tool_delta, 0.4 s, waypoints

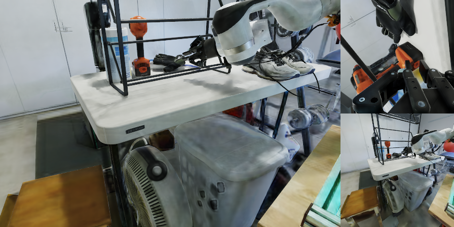R 65 158 892, -73 33 59, -7 83 -56, 20. Camera 255, -1 44 90, 100 1 0

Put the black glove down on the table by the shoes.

R517465523509504484486
